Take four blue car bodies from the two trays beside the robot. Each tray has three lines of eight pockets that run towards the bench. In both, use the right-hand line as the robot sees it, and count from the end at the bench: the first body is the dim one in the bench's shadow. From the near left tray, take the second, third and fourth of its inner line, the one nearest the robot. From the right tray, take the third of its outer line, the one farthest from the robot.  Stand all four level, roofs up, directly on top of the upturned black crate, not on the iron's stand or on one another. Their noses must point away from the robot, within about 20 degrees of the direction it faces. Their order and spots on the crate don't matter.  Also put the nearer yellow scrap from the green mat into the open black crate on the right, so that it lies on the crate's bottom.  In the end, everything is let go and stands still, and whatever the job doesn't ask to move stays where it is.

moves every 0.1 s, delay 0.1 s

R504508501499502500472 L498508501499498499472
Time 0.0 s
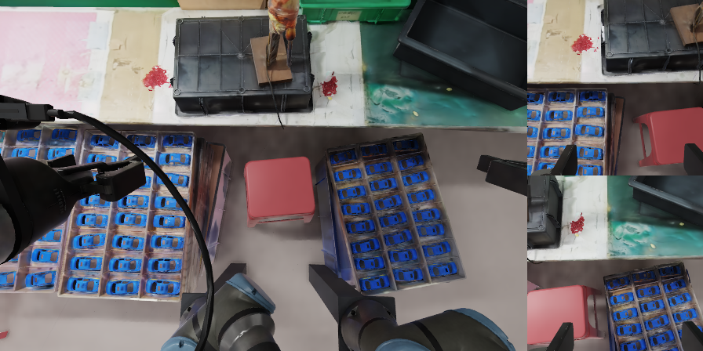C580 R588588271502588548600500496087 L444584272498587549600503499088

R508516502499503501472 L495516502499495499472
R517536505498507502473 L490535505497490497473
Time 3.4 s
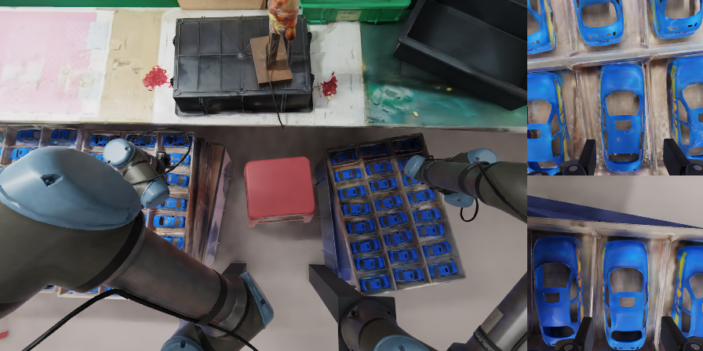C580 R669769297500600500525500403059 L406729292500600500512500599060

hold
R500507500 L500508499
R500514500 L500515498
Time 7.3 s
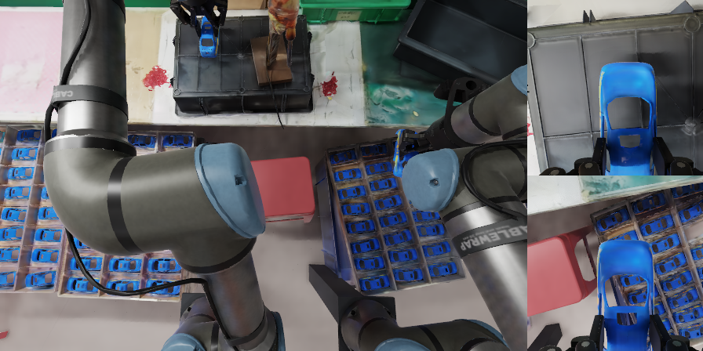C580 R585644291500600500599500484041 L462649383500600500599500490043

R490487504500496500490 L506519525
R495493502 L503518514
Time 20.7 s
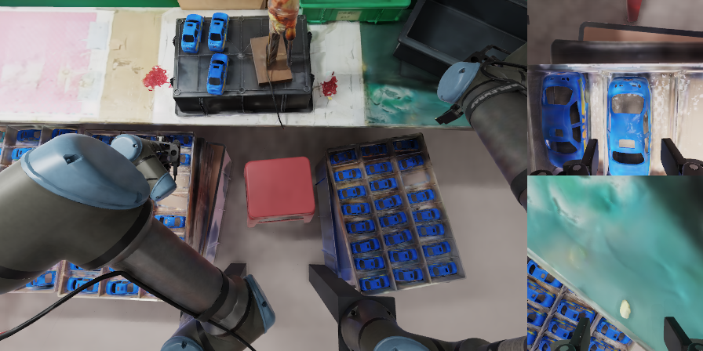C580 R638679329500600500578500563064 L408730311501599517498517401056

hold
R500503500500499500500 L499506502495500501500
R500506500 L499513503491500501500
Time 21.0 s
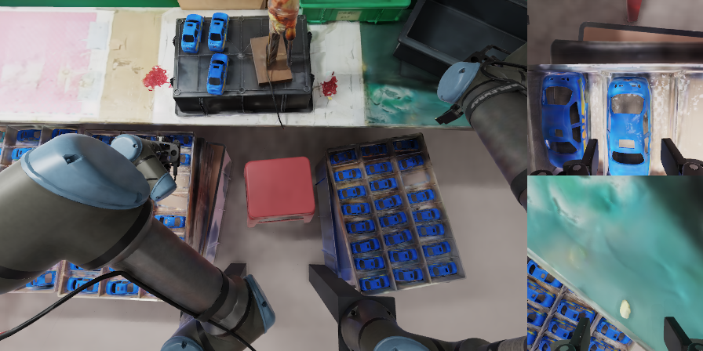C580 R638680329500600500577500563064 L407730311501599515498515401056

R501509500 L500520504488500501500
R501511498 L500521502488500500500
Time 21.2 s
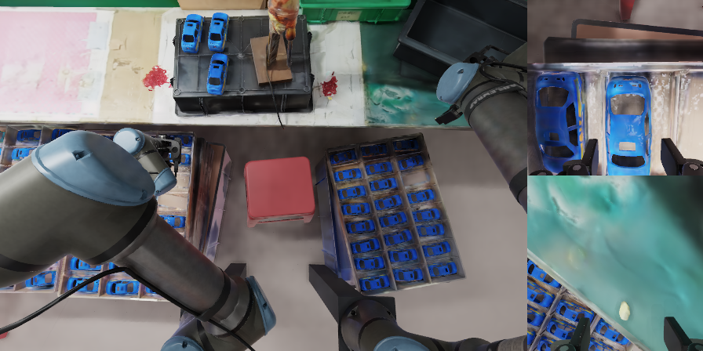C580 R638681330500600500577500564064 L407733312500600508498508400056

R501511498 L500517502492500500500
R501511498500499500500 L500513501497500500500
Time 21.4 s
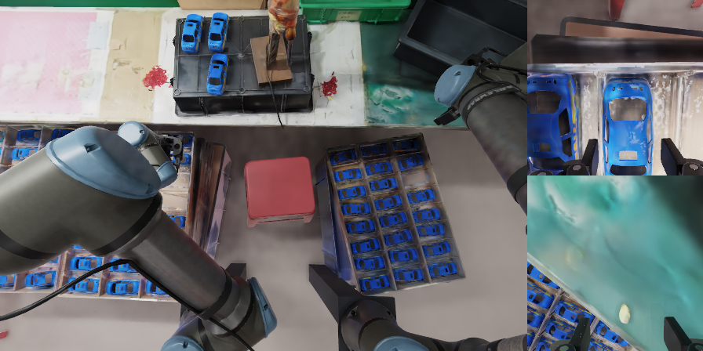C580 R638683329500600500577500564064 L407737312500600501498501400056

R500511499 L500507500500500500460
R500510499 L500503500500500500460
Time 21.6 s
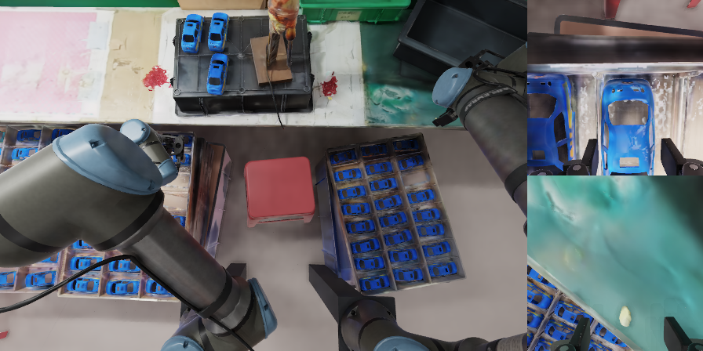C580 R638685329500600500576500565064 L407739312499600501498501400055

R500508499 L500500500500500500460
R500506499 L500499500500500500460
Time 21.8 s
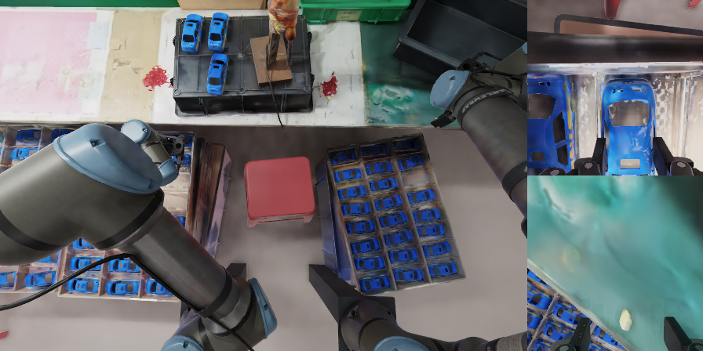C580 R638686329500600500576500565064 L407739312500600501498501400043

R500505499 L500490499505500499460
R500504499 L500481497511500499460
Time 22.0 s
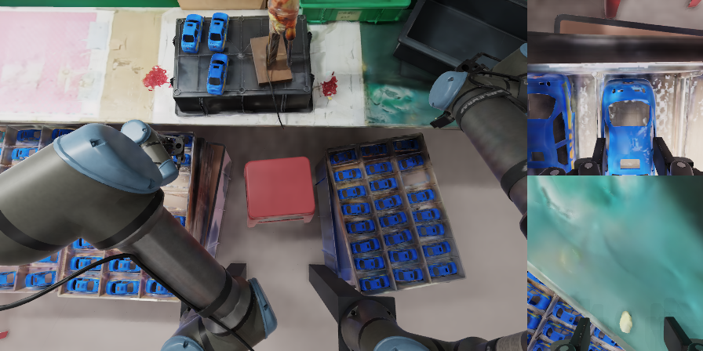C580 R638687329500600500576500565064 L407738312500600502497502400043

R500504499 L499462496518499499490
R500504499 L498451496522499500490
